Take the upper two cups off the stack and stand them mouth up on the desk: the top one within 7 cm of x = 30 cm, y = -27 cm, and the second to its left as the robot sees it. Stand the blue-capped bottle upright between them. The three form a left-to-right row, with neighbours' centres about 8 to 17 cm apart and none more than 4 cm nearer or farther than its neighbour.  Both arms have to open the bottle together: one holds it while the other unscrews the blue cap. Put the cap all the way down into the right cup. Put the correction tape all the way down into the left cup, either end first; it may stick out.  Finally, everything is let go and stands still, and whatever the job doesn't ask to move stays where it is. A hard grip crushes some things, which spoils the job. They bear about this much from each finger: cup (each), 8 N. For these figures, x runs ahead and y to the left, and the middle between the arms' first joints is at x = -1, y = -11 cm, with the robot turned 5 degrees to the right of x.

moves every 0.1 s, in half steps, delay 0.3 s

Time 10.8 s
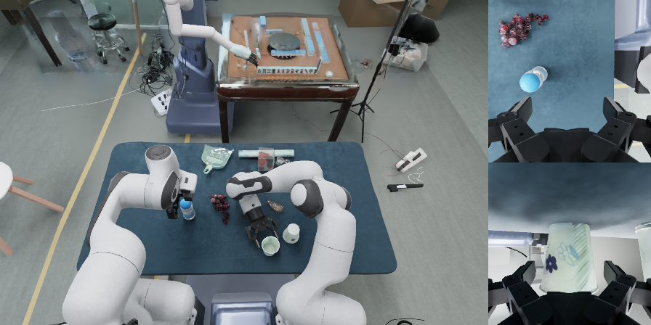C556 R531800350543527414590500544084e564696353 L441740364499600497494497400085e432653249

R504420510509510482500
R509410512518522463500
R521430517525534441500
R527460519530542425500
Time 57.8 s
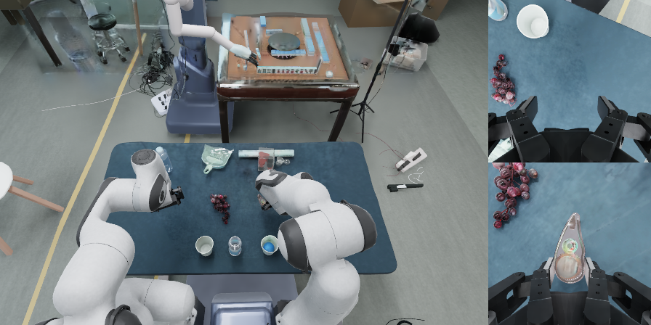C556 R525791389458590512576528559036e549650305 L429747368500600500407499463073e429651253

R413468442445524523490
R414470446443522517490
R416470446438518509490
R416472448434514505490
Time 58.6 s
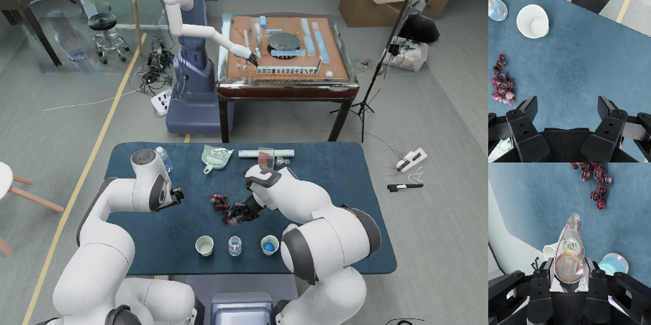C556 R490777366434568469573567490036e548650303 L429747368500600500407499463073e429651253

R426480454435500469490
R430484455438498463490
R434496459446494459490e454544552
R436506463450490460490e451552556
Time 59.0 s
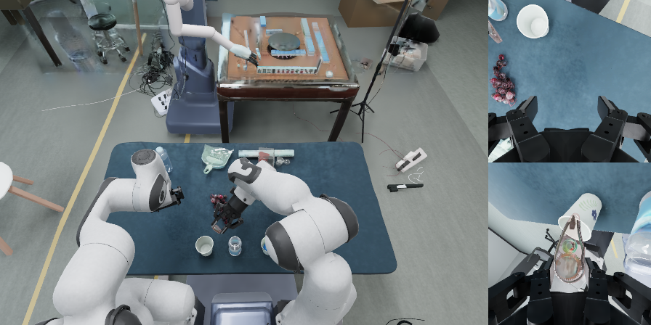C556 R474772355440554440580542458036e540655311 L429747368500600500407499463073e429651253

R467546484471494477490
R492580500490498494490
R506586504
R500564498
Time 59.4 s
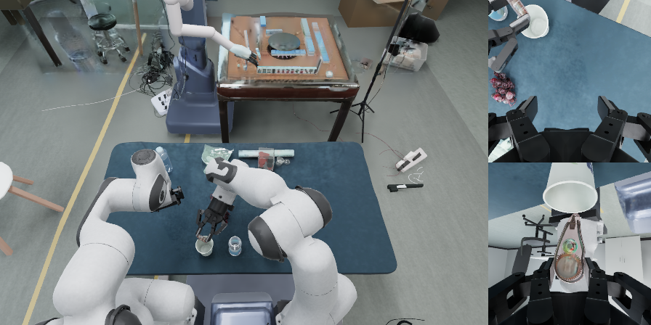C556 R461772346457541420588502453036e530663320 L429747368500600500407499463073e429651253

R492540502
R496532502
R500516502
R498506502
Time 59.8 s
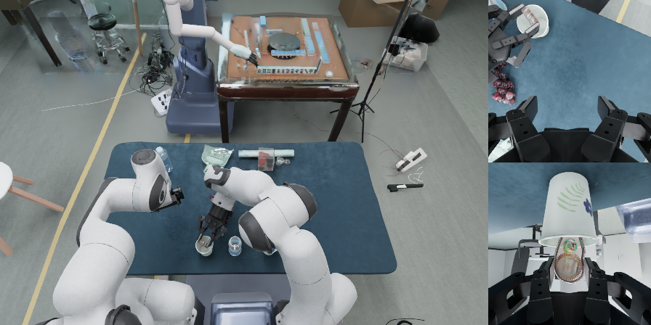C556 R461788346457540419588499453036e524671327 L429747368500600500407499463073e429651253

hold
hold
hold
R500498498500500500514
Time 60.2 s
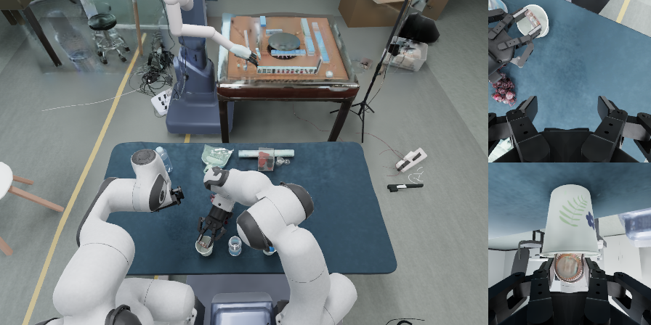C556 R461790346457541419588500453036e523673328 L429747368500600500407499463073e429651253

R500494498500500500514
R500490500500500500514
R500488500500500500507
R502474502
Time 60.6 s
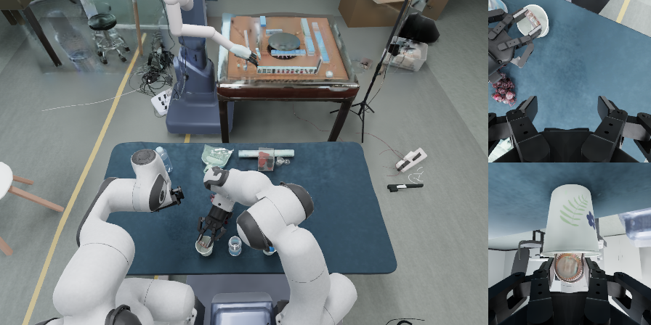C556 R461790346457540419588500453040e523673328 L429747368500600500407499463073e429651253

R506458504
R515428521
R522410533
R524418539
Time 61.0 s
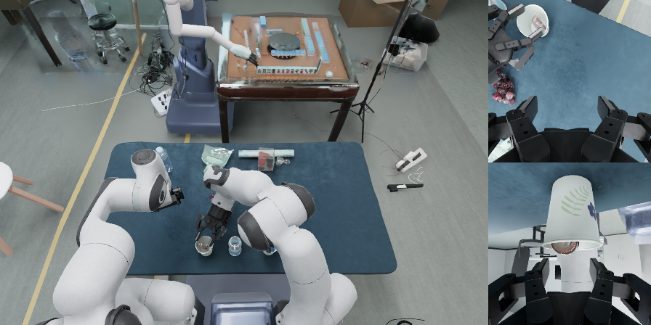C556 R460786346457540419588500453050e525671327 L429747368500600500407499463073e429651253

R522436539
R515468525
R511478517
R506490504
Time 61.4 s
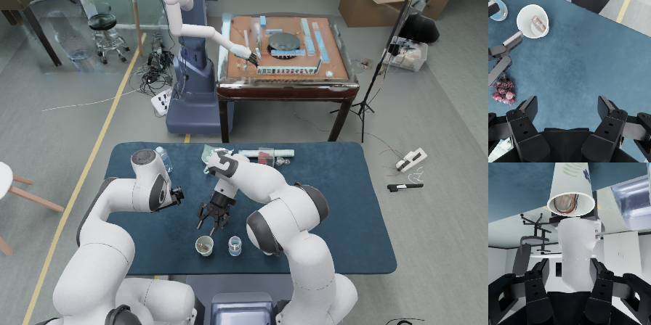C556 R464769353457540420588500453050e530665323 L429747368500600500407499463073e429651253

R502496500
hold
hold
hold
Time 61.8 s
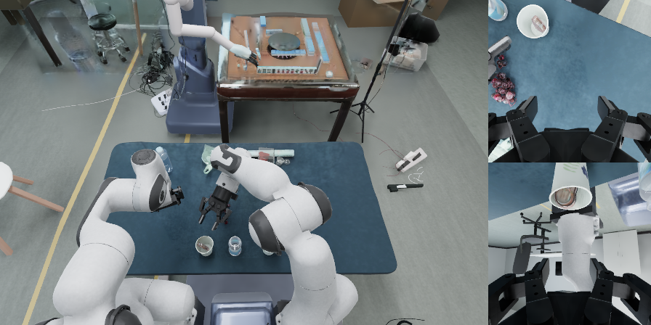C556 R466765356457540419588500453050e532665323 L429747368500600500407499463073e429651253

hold
hold
hold
hold
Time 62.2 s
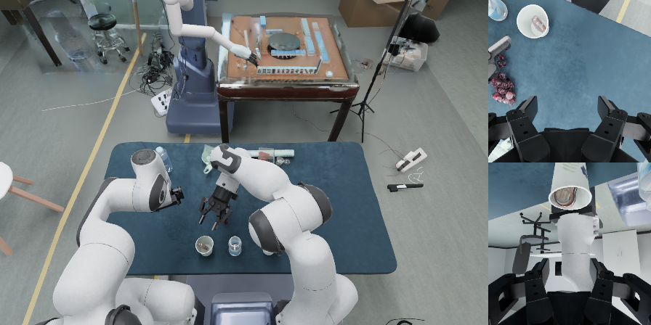C556 R466765356457540419588500453050e532665323 L429747368500600500407499463073e429651253

hold
hold
hold
hold
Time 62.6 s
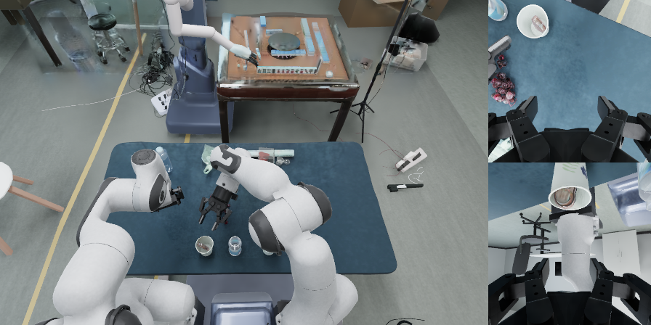C556 R466765356457540419588500453050e532665323 L429747368500600500407499463073e429651253

hold
hold
hold
hold
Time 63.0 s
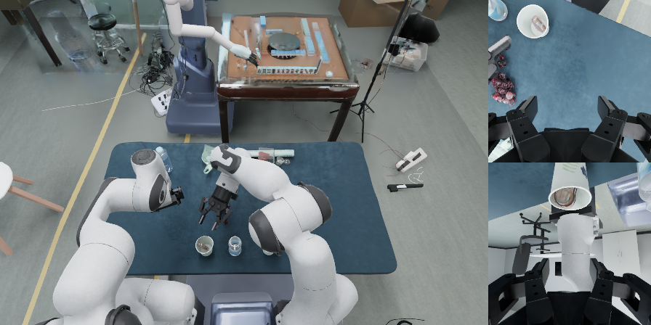C556 R466765356457540419588500453050e532665323 L429747368500600500407499463073e429651253

done
